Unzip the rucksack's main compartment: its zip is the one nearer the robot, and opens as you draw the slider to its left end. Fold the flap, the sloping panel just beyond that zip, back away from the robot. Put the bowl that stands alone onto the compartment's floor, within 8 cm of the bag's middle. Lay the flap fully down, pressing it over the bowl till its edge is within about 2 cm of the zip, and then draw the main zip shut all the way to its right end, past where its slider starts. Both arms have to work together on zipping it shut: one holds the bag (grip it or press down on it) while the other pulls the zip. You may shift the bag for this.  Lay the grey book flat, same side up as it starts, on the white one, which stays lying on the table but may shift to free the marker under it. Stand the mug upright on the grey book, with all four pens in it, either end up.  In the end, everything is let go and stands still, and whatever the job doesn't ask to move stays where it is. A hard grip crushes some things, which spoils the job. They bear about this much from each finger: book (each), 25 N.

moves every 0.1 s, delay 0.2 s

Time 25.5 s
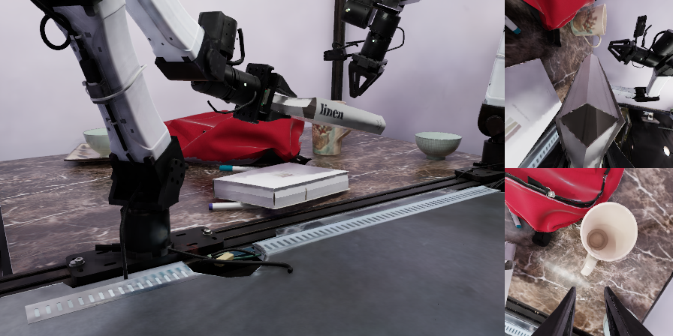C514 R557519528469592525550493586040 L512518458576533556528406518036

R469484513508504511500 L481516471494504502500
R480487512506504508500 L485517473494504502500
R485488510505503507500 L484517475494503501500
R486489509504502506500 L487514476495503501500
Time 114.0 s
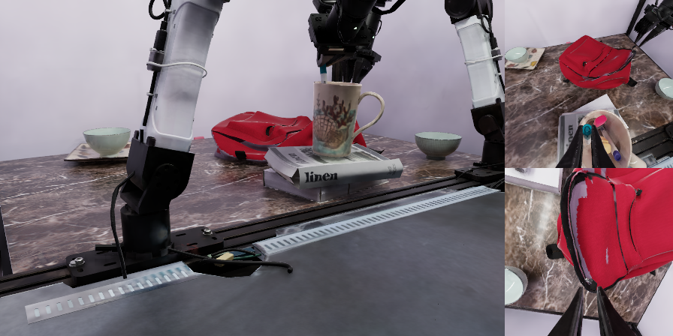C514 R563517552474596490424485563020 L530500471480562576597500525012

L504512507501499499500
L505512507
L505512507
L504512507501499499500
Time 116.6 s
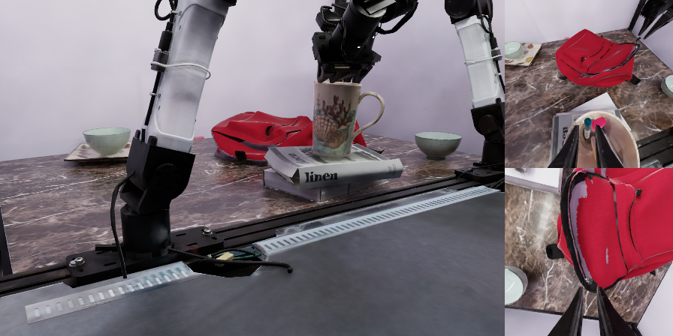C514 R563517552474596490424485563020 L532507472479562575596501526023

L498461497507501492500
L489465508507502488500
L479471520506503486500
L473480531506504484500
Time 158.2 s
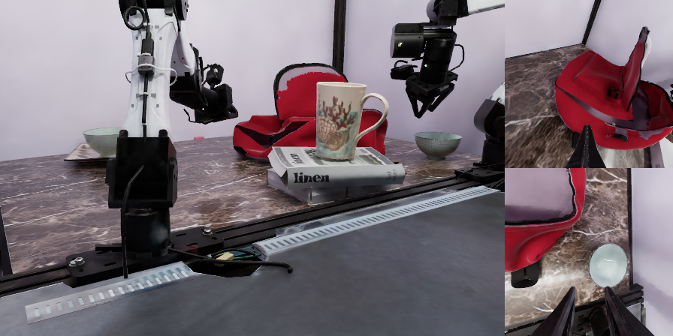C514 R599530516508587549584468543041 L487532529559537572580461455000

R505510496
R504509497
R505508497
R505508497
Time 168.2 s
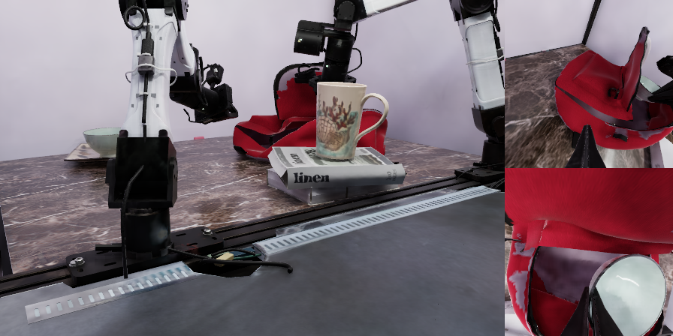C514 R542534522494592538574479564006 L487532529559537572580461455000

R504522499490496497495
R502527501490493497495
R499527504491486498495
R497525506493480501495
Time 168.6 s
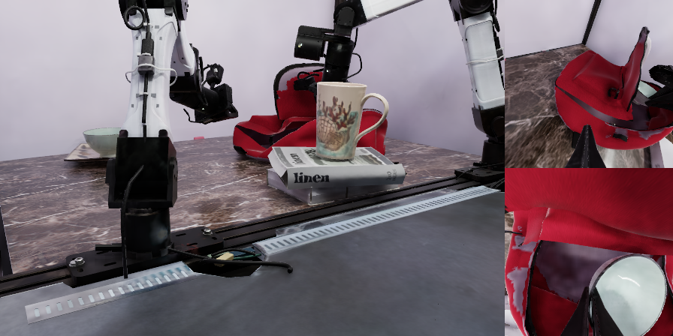C514 R541538521492595530570484569006 L487532529559537572580461455000

R499516508496476502495
R500509509498475504495
R500501508499474505495
R499495508500474507495
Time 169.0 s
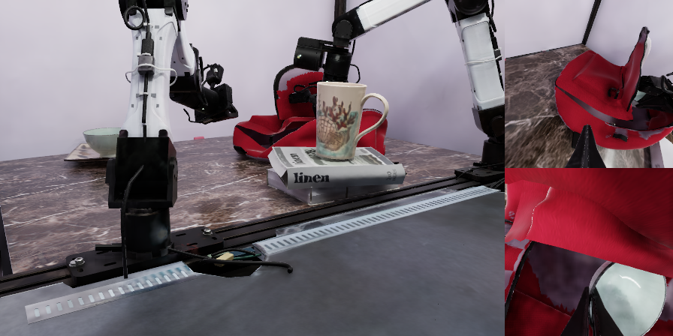C514 R541545522489596524557487581006 L487532529559537572580461455000

R501493509500474507495
R502494509500474507495
R502494510501474508495
R501494510501474508495
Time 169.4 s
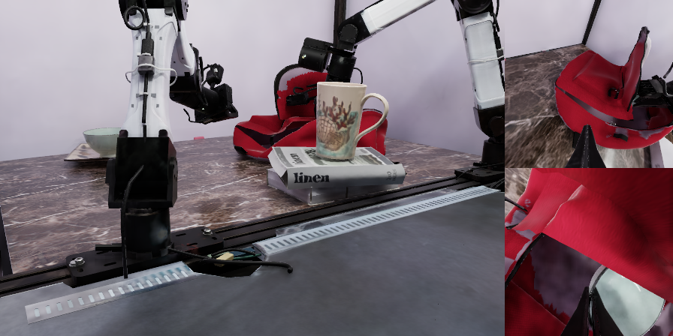C514 R541545524479596518536491593006 L487532529559537572580461455000

R501492509502474509495
R499490507503474509495
R502492506504474509495
R503493505504474509495
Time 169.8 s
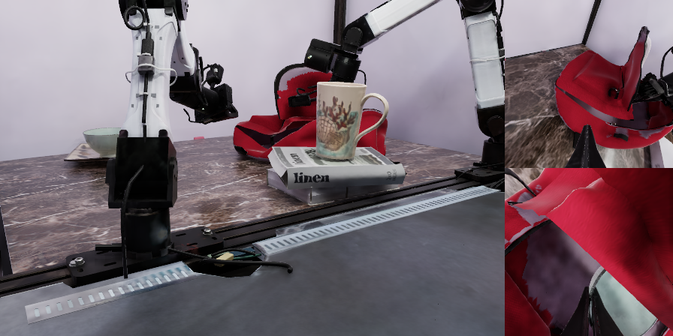C514 R542546527473595513514490599006 L487532529559537572580461455000

R504494504504474509495
R504494503504473509495
R503493502505473509495
R503493502505473509495
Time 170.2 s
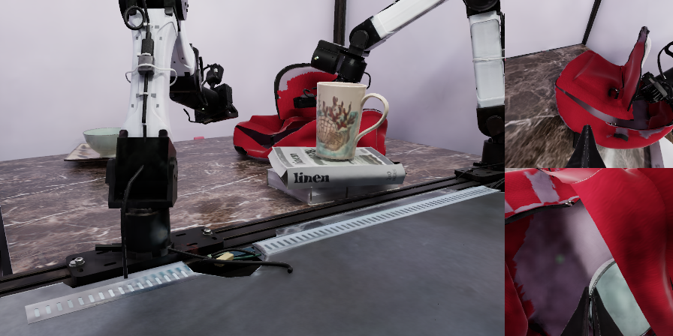C514 R545547529469595509491487599006 L487532529559537572580461455000

R503493502504473509495
R503493502504473509495
R503494503504476510495
R503494503504478510495
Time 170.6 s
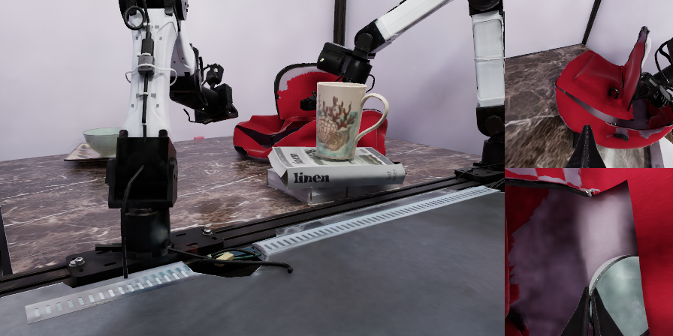C514 R547548530465594504465483592006 L487532529559537572580461455000

R501495503503484510495
R499496503502489509495
R497496501501493509495
R498498499500495508495
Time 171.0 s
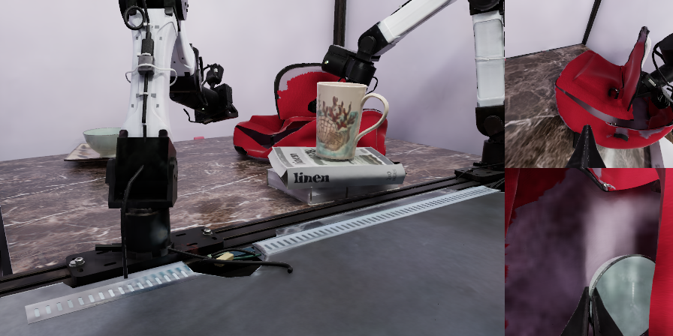C514 R549549532462592502453479586006 L487532529559537572580461455000

R499501498500496508495
R501502498499497507495
R501501497498497506495
R502500496497498505495
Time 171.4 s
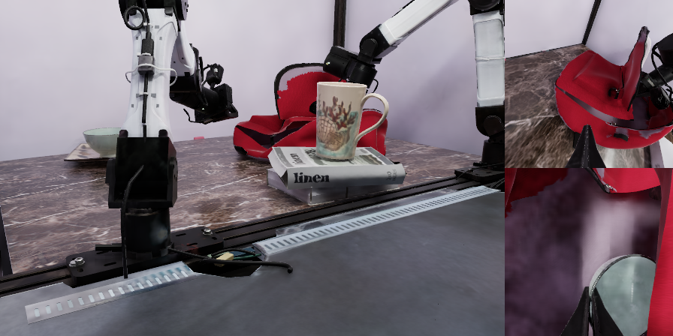C514 R548550533459591503450474583006 L487532529559537572580461455000

R502500496497499504495
R502500496497500504495
R503499496497500504495
R503499496497500504495
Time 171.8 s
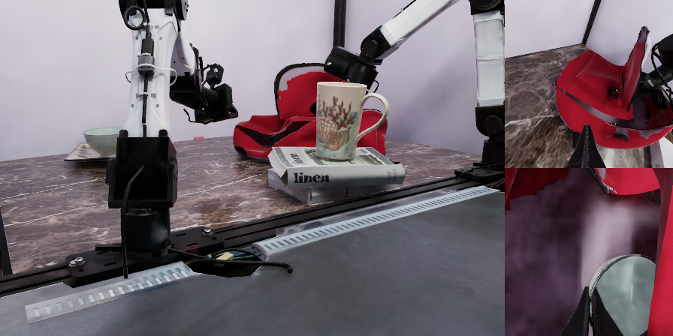C514 R548550533458591503449474582006 L487532529559537572580461455000

R502499496497500503495
R502499496497500501495
R501499496
R501500496
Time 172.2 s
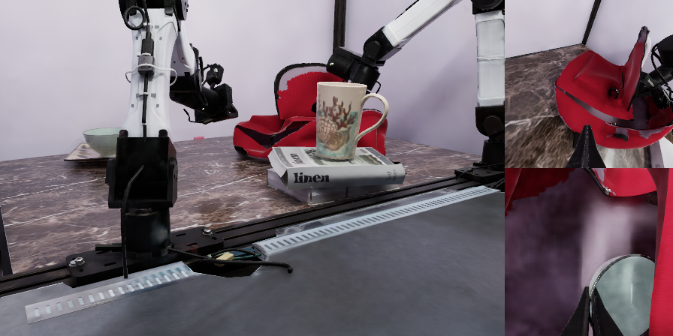C514 R548550533455589502450473582006 L487532529559537572580461455000

R501500497
R501500498
R501500498
hold
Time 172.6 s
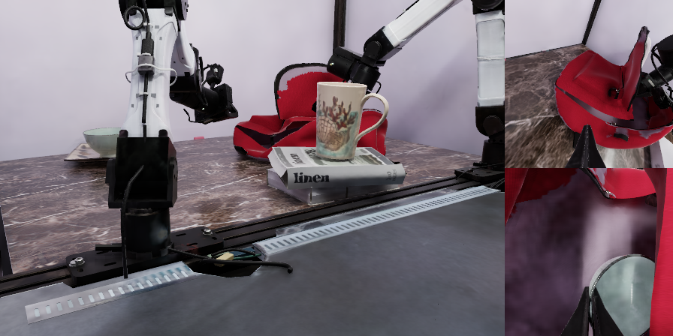C514 R548550532455589501450474582006 L487532529559537572580461455000

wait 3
R501500500500500500514
R501500500500500500514
R501500501500500500512
hold
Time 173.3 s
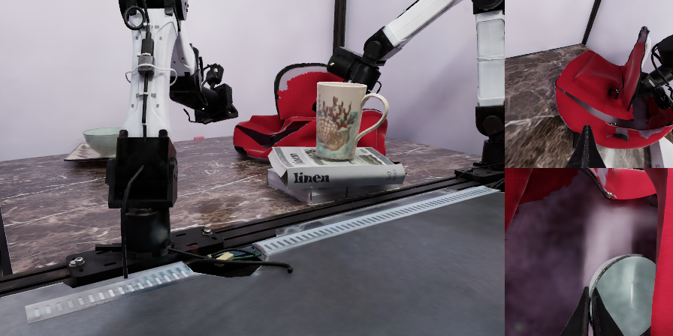C514 R548549532455589500450474582018 L487532529559537572580461455000

hold
hold
R510494499499501495500
R519487497498501491500
R526470500504503487500
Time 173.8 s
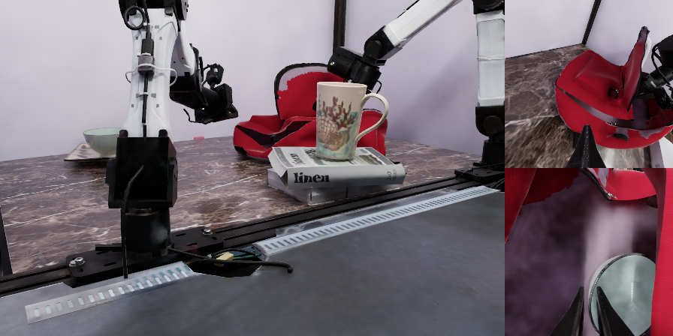C514 R550549531457590499449476583018 L487532529559537572580461455000

R528454507512504485500
R526437509520503484500
R525429509524503482500
R514427508523501483540
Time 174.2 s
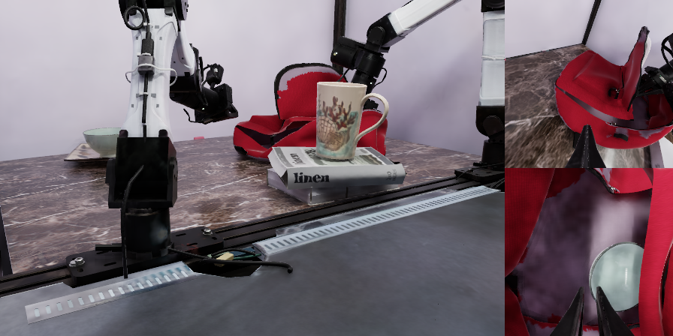C514 R555538532464593506450475583018 L487532529559537572580461455000

R507428512520501483540
R495433519517501487539
R485441523515500489515
R480464525511500491509
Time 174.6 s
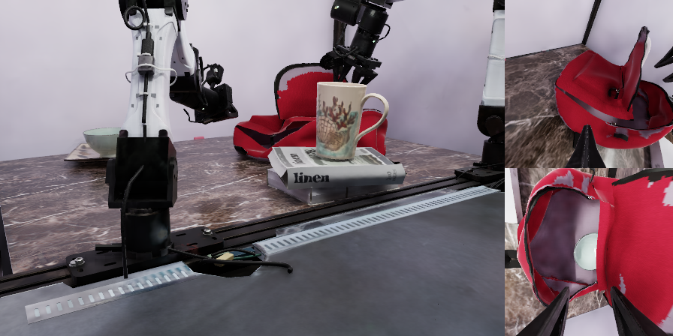C514 R552508536469591527447460575067 L487532529559537572580461455000

R478481526508500493500
R477490527507500495500
R480495525506499497500
R481499526505500498500
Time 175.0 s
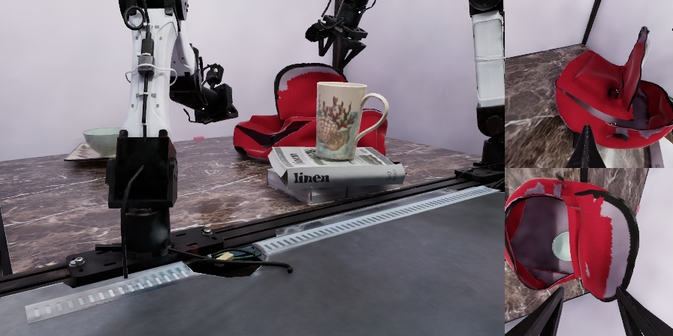C514 R545499542471590533447456572071 L487532529559537572580461455000

R484504526504500497500
R484505527504501498500
R485508524503501497500
R488508520503500497500
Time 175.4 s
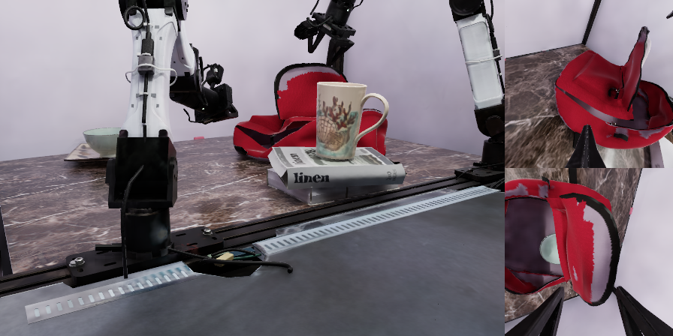C514 R539498548470589535447454571071 L487532529559537572580461455000

R489505518503500498500
R491505516503500498500
R491505515503500498500
R491506515503500498500
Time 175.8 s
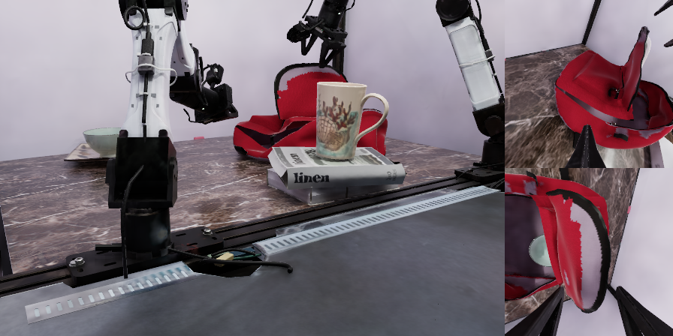C514 R537499551470589535447454571071 L487532529559537572580461455000

R491506515503500498500
R493506514502500498500
R495505512
R496505510502500498500
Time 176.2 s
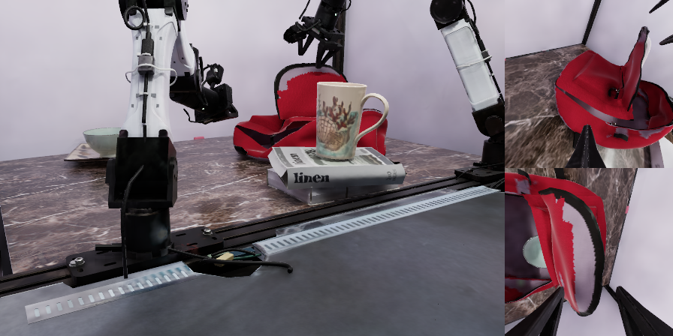C514 R535499553470588536447453571071 L487532529559537572580461455000

R497505508
R496505507
R496505507
R496505507
R497505507
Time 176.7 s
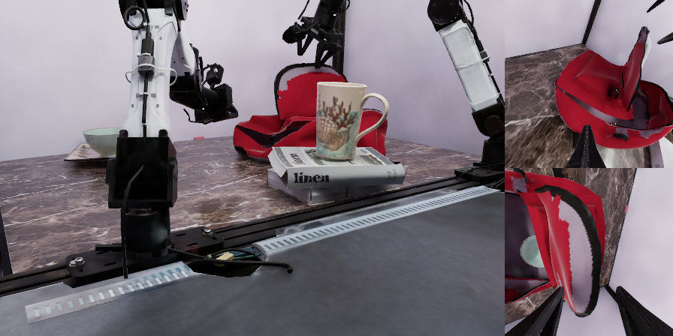C514 R534500554470589536447454571071 L487532529559537572580461455000

R499503505
R500500504
R500497503
R500497502
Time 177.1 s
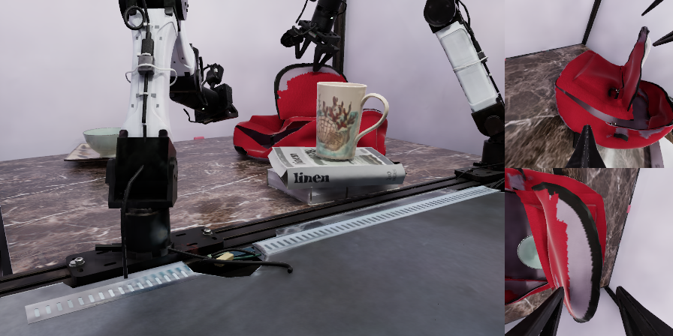C514 R534501555471589535446455571071 L487532529559537572580461455000

R500498502
hold
hold
hold
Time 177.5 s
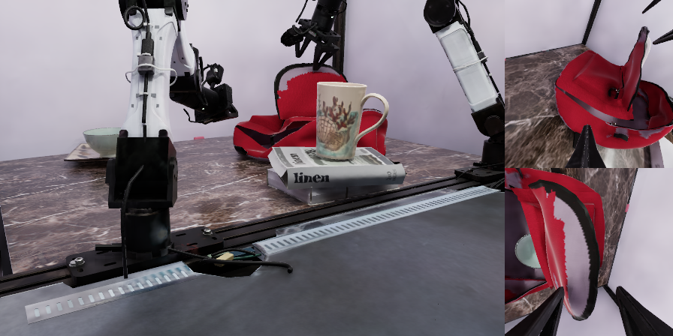C514 R534501556471588537446453570071 L487532529559537572580461455000

hold
R498514501
R497527502
R503533495
R509524487501500502500
R515495477502500505500
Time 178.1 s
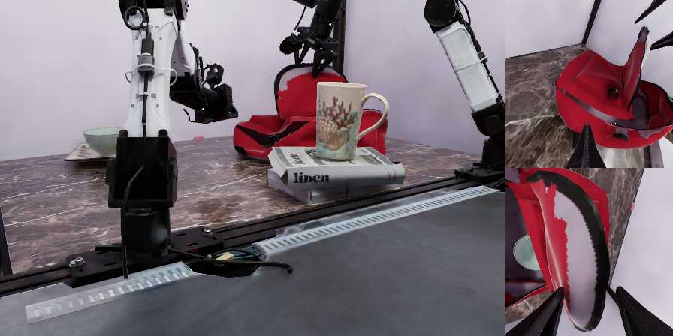C514 R534512555477591534444459572071 L487532529559537572580461455000

R518474470502500507500
R512471474501501506500
R515479467499501503500
R522489462496501499500
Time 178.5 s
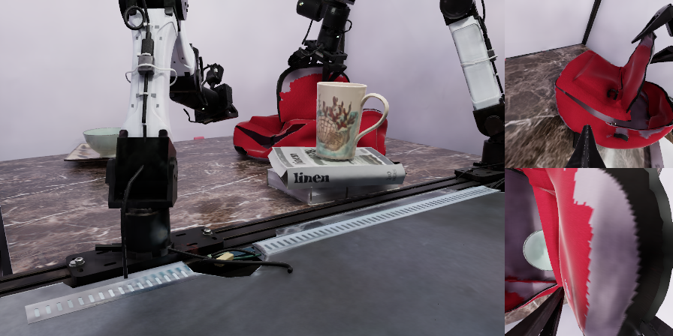C514 R540510551475590535444457571071 L487532529559537572580461455000

R523496465495501497500
R528496460494501496500 L509498510495499495500
R530497457493501496500 L518496520490498490500
R527501462493501496500 L517496521490498490500
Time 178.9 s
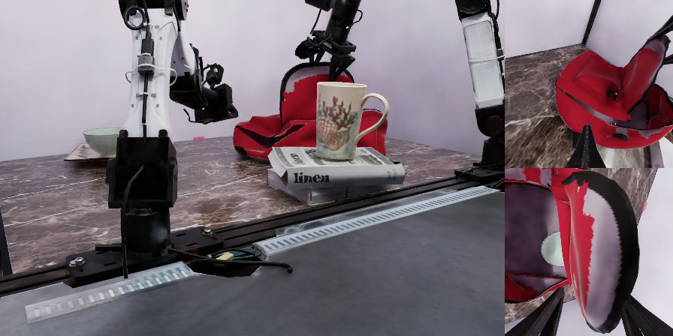C514 R544507544475591534444458572071 L487532529559537572580460455000

R529504459493501495500 L524505523486498488500
R530508458492501495500 L528517521480498486500
R526509463492501496500 L523520518482498488500
R529515460491501494500 L525518520481498487500
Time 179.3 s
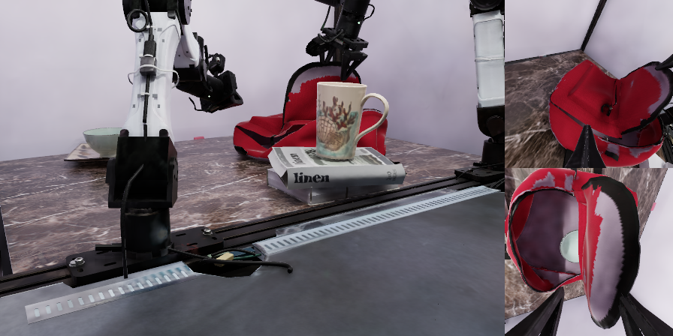C514 R550507535477592531444462573071 L492525537561535571576449459000

R530521460490501494500 L526516521480498486500
R526520464491501494500 L522513519484498488500
R527527464490501493500 L525515519482499487500
R524532465489502493500 L528517518480499485500
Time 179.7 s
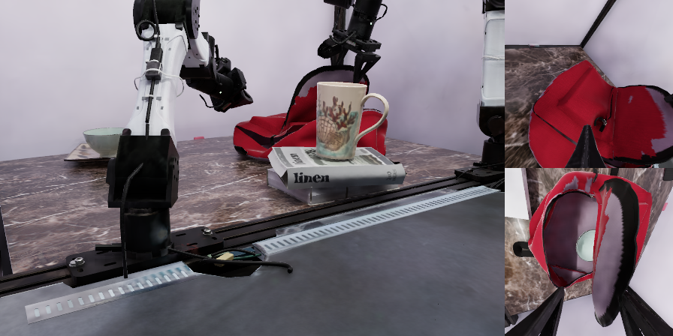C514 R557510526480594527442467574071 L498523545564535569569435468000

R520526469491501495500 L524515518483499488500
R515522471492501498500 L527517518481499486500
R511519476494501500500 L530518519478499485500
R511525477494501500500 L530522522479499485500
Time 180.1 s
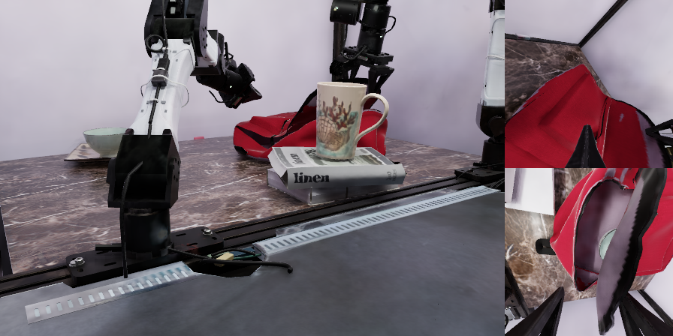C514 R563519520489597520440477577071 L504522552567535566560423480000

R509526478495501501500 L529533518480499486500
R505518482496501502500 L521539505482500491500
R501509486497501503500 L513544499485501495500
R499501489497501504500 L508539497490501497500
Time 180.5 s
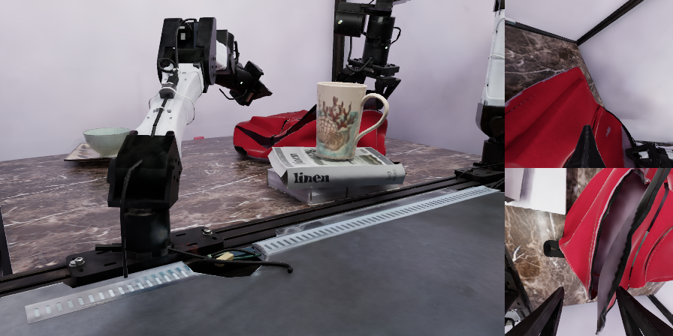C514 R566526516492598517440481578071 L511524559570533563551414489000

R500500490497500503500 L506530498495501498500
R502501489497500502500 L506530499497502499500
R503501489497500502500 L505533499498502500500
R503501490 L506530500
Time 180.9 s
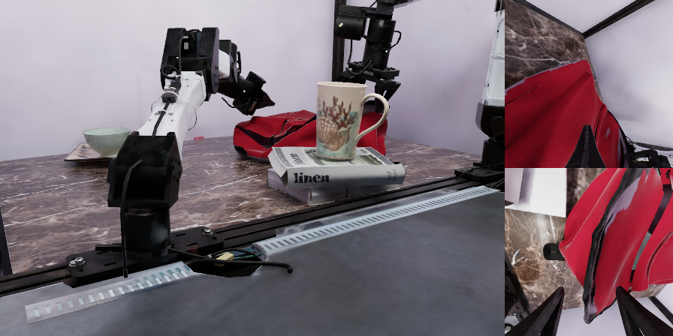C514 R565526516490598517441480578071 L511530558570536561549413496000

R502501493 L505528500
R500501497 L505529499
L505530499
L505532499
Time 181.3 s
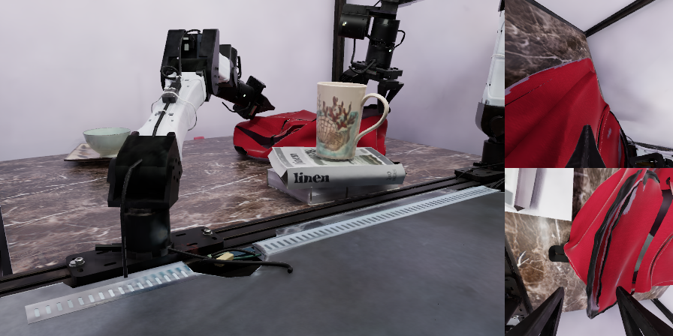C514 R566526514488598515441481578071 L511532558570536561549413495000

L505529499
L505527500
L505526499
L505525499
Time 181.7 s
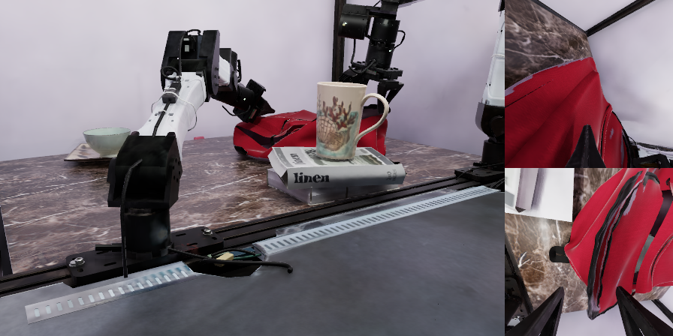C514 R566526514488598515441481579071 L511534558570536561549413495000

L505523499
L505523499
L505523499
L505522498
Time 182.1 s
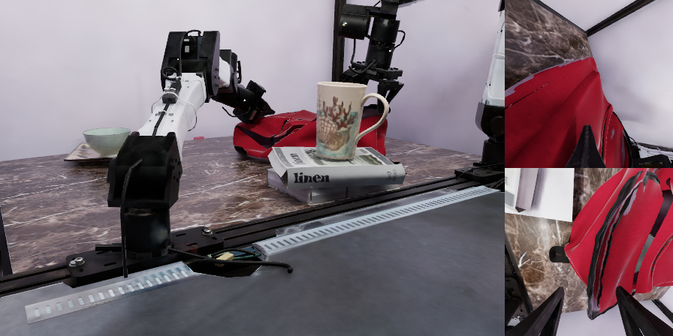C514 R566526514488598515441481579071 L511534558571536561549413495000

L504515498
L503511498
L503511498
L502510498497500501500
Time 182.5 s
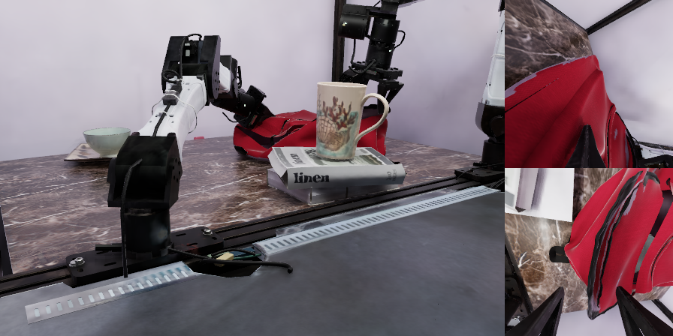C514 R566526514488598515441481579071 L512537559572535561548412494000

L502510497497500501500
L502510497497500501500
L502510498497500501500
L502510498497500501500
L502510498497500501500
L502509498497500501500
L501509498497500501500
L501509498497500501500
L501509498497500501500
L501509498497500501500
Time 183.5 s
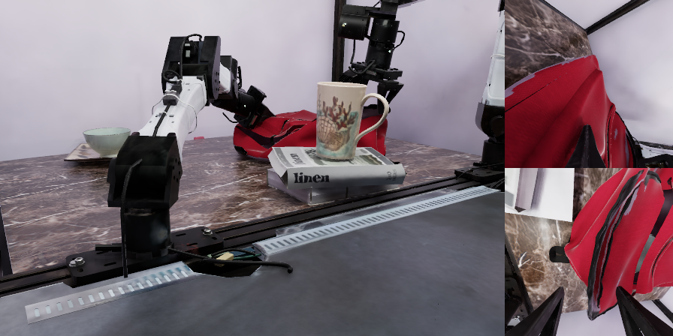C514 R566526514488598515441481579071 L512537559572535561548413493000

L501509498497500501500
L501509498497500500500
L500509498497500500500
L500509498497500500500
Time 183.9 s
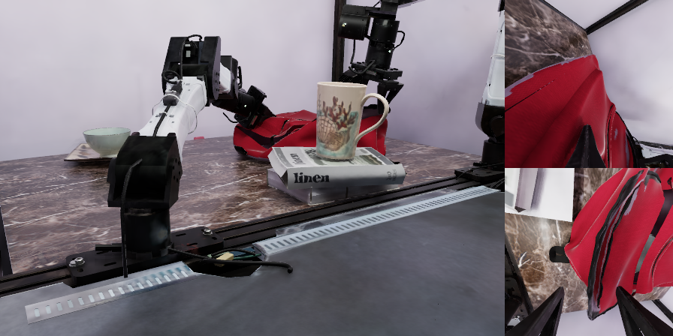C514 R566526514488598515441481579071 L512537559572535560548413493000

R497486505500500500460 L500511498497499500500
R493472510500500500460 L500512498497499500500
R493469511500500500460 L500513498497500500500
R489477520500499500467 L500513497497500500500
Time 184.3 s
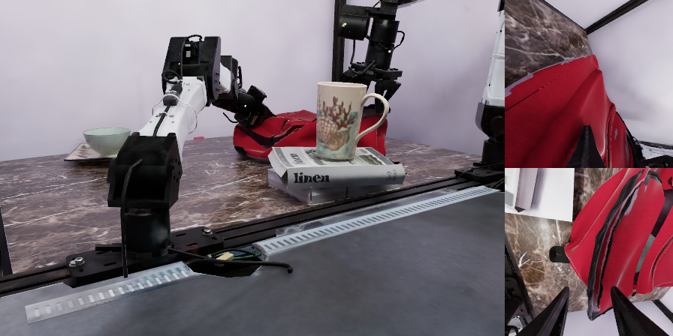C514 R565525514489598515441481578033 L512537559572534560548413493000

R490492527500499498473 L500512497497500500500
R486503534499499497492 L500513498497499500500
R481506536 L500513498496499500500
R480509531 L500513497496499501500
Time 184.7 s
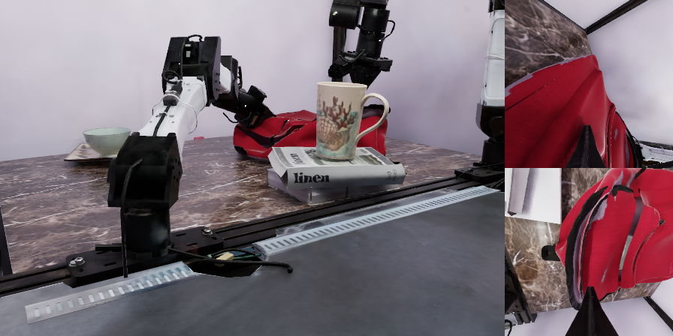C514 R560522521489598516440481578000 L512537559572534560548413492000

R479510528500498503500 L500512497496500500500
R480513524501499504500 L500513497496500500500
R480513522501499505500 L500513497496500500500
R483507519501500505500 L500513497496499501500
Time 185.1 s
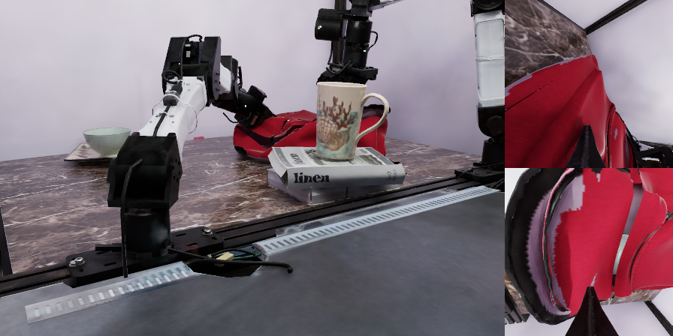C514 R556528528493599514439484578000 L512537559572534560548413492000

R487506515501500505500 L500513497496499501500
R491507511500500504500 L500513497496499501500
R494508509500500504500 L500512497496500500500
R497511507 L500512497496500500500
